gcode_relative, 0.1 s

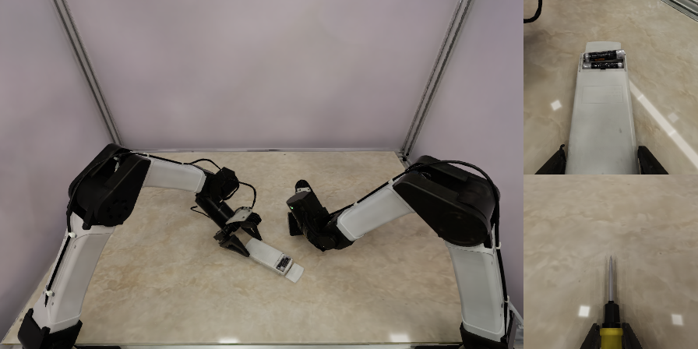R 389 -107 16, 82 9 -57, 12 -99 2, 16. L 278 39 22, -44 -68 -59, -84 54 -1, 53. Camera -166 7 644, 77 0 -64, 0 -100 -1

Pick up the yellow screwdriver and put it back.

T1 G91 G1 X0.0 Y0.0 Z0.0 A0.0 B0.1 C-0.1 S0.0
T2 G91 G1 X0.0 Y0.0 Z0.0 A0.0 B0.0 C0.0 S11.8
